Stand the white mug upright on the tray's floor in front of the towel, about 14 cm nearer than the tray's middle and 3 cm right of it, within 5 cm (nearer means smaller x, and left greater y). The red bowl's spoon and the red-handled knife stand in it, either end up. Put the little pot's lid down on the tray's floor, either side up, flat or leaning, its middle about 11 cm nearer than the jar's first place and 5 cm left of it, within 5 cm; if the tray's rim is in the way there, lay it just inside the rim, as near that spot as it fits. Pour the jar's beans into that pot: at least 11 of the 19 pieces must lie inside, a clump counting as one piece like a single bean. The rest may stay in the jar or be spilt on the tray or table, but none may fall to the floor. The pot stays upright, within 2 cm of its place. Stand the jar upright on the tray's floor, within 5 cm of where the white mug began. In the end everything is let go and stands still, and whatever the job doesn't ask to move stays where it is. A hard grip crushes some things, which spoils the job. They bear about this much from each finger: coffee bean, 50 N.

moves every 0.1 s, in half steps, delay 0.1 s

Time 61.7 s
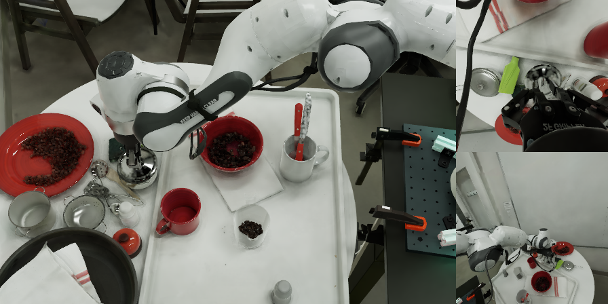C557 R443769418496600500507500400031e552653404

hold
R504500498
R506500499
R504500501
R504498501
R504500501
R504498501
R504498501500498497469
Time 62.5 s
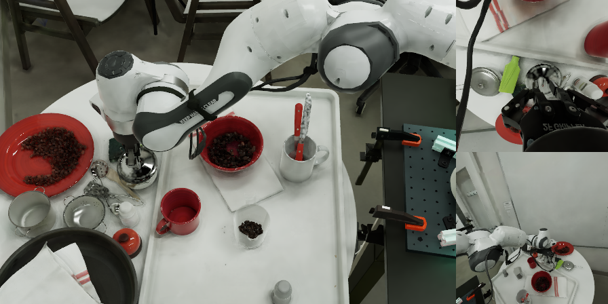C557 R443769418496600500507500400031e552653403

R506498499500500497469
R504498498500500497472
R503498500498500499481
R501498498500500500490
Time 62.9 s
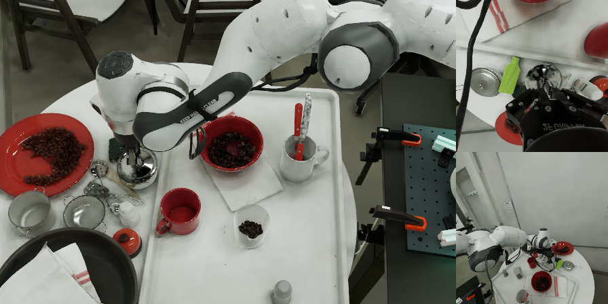C557 R443770418497600500508500400006e552653403

hold
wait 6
R501476498500492500498
R504456498500486500498
R516418492498474499498
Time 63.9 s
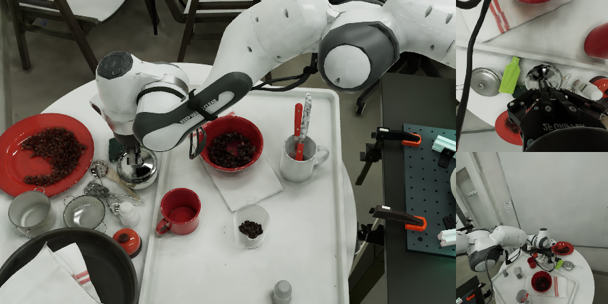C557 R443769418497600500509501400003e552652404

R530386488498462499498
R568368474498454499498
R603362461498452499498
R644384445498454499498
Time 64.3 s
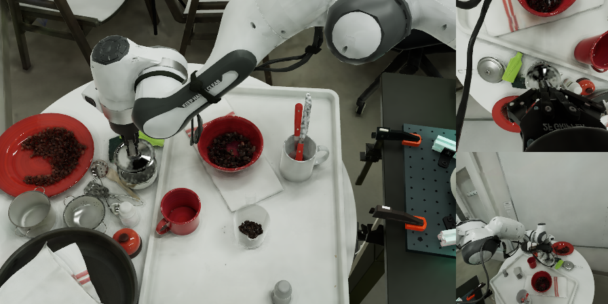C557 R444754416496600500524501403003e554638407

R683412427498458496498
R719452407496460492498
R744484388495462486498
R756498379495464486498e593342481
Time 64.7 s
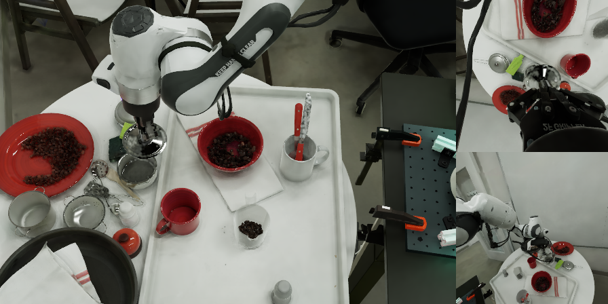C557 R456736411493600501541504409003e563612412

R745488386496468492498e593352468
R716462407498470499498
R692440429500472503498
R679432436502472504498
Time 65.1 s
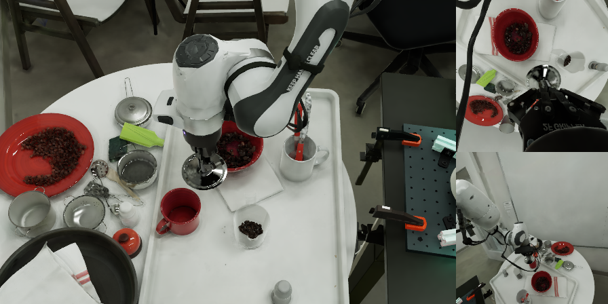C557 R490737393500600497555498416003e574594410

R672432438504474505498
R667436437502472507498
R665440438502472507498
R661470440502470507498
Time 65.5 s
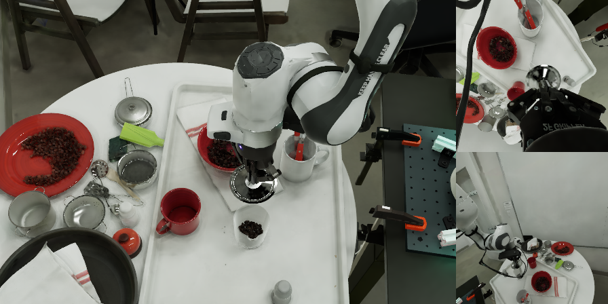C557 R515731382501600496566497425003e586580403

R654498445502466507498
R620554456502464507498
R583598465501462508498
R534638476498466509498e344596470
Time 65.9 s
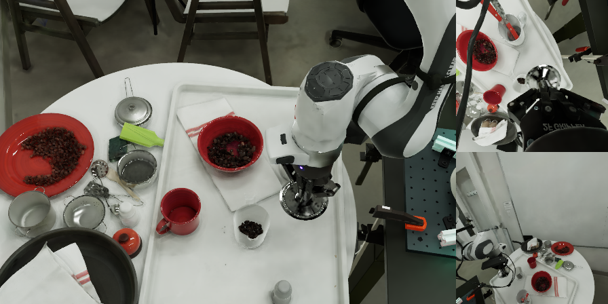C557 R539732374501600499578498437003e593573395

R506664476494470505498e306634453
R492650484494478501498e322632453
R483660492497478498498e329648466
R477662497497480498498
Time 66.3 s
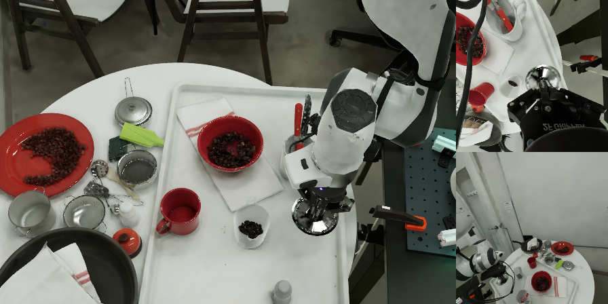C557 R545747371498600498586501449003e578582392

R468638495496484499498
R466616494494490501498
R468578493494496501498
R471548492
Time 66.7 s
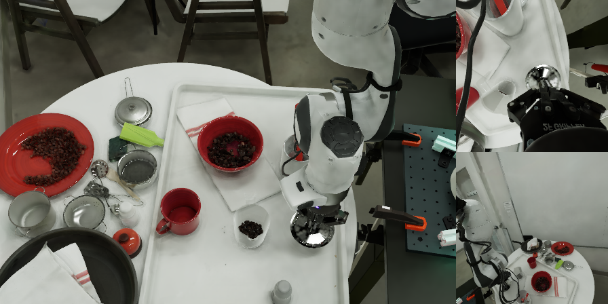C557 R546764372500600499590499457003e563598392

R471526495
R472514496
R474508495
R476508494
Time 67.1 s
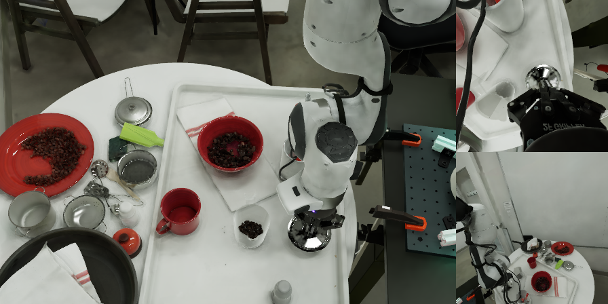C557 R545767372500600498590499457003e560602394

R482508494
R490508497
R497508498
R500504500
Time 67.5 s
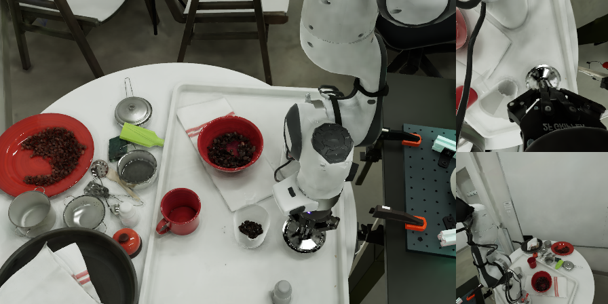C557 R542768371499600497590500457003e560603395

hold
hold
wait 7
R502514501
R500530503
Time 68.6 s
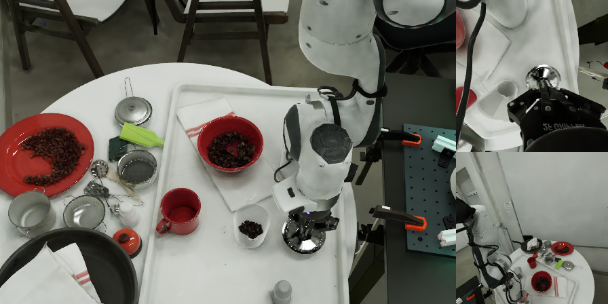C557 R542769371499600497590500457003e560605395

R500544503
R499556507
R499548504
R498538503
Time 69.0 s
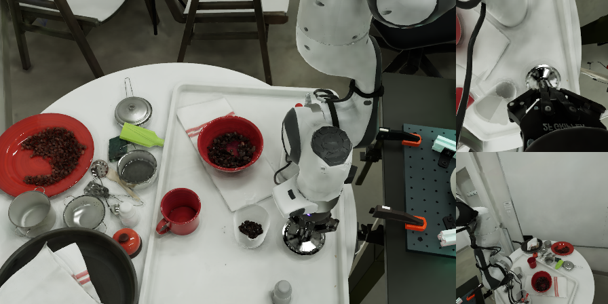C557 R542772371499600496590500457003e559607397

R496524502
R496516502
R496512502
R498512503
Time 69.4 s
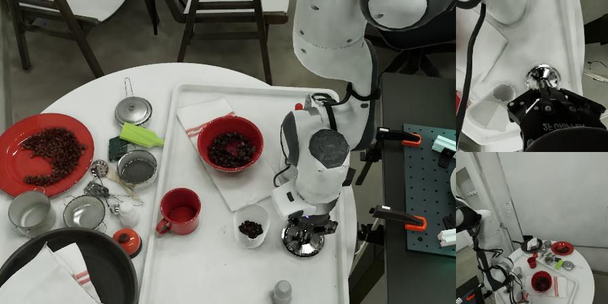C557 R542774371499600496590499457003e558610399

R500512503
R500510503
R502506501
hold
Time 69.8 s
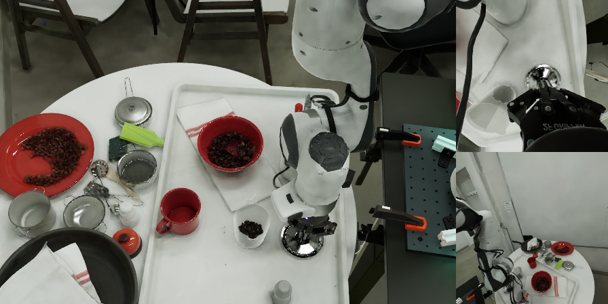C557 R542776371499600497590500457003e557611399

hold
hold
hold
R500496500500500500514
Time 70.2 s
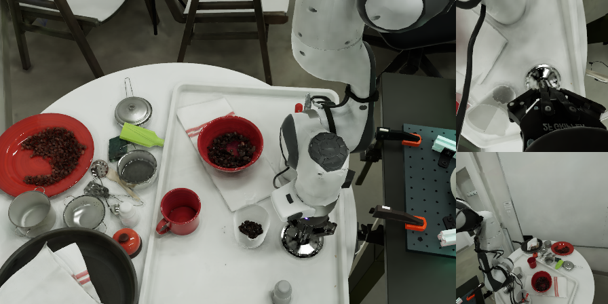C557 R542776371499600496590499456003e557612400

R500496500500500500512
R500494500502500501511
R500494500
R499474502504512498500
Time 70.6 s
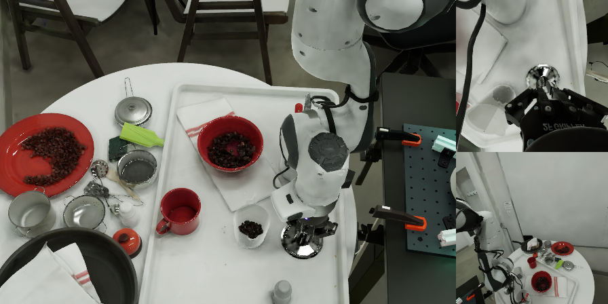C557 R542776371499600496590500457015e557611399

R500454503508524496500
R498432506512542491500
R498426506513540493500
R494412505515546491500
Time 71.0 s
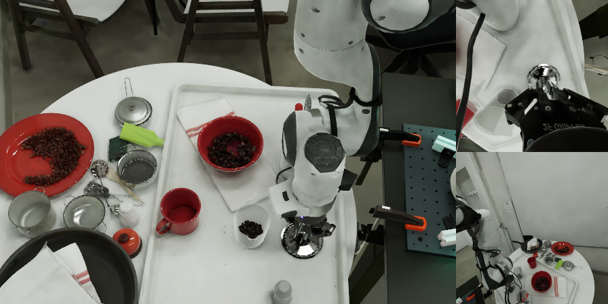C557 R541774372501600499583499444015e558608397

R498418506513538493500
R498416519515554487500
R506432522513546487500
R501426528515564481500
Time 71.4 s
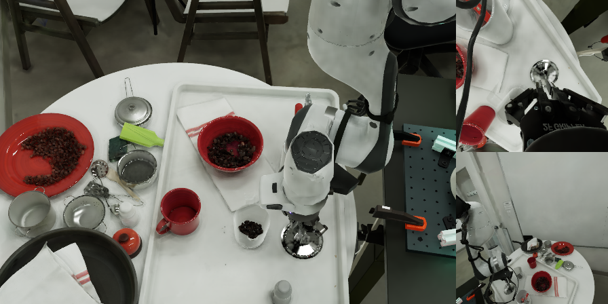C557 R538765372506600505567500425015e562599392

R495428536514580475500
R485430542513596470500
R476436544507602468536
R467448545503604467536
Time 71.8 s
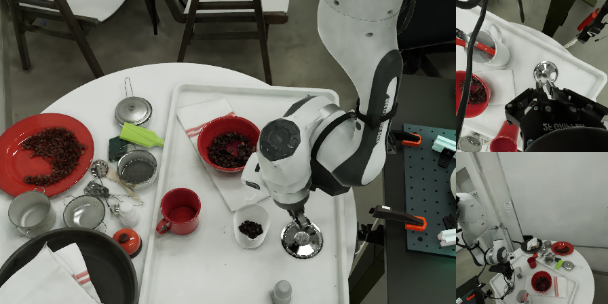C557 R535756376520598507530500405016e569592396

R460462545499608466533
R455474541494612465525
R450486535487612465516
R447496530481614465508e486552560
